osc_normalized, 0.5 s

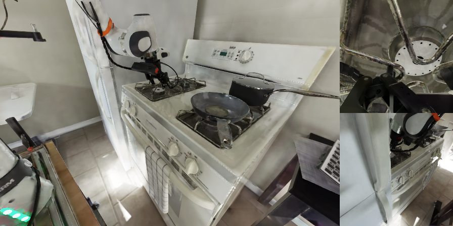R 646 98 28, 31 6 -95, -19 98 0, 71. Camera 139 -407 284, 66 53 -53, 65 -76 4

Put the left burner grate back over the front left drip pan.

[0.002, 0.000, 0.000, 0.000, 0.000, 0.000, 0.26]
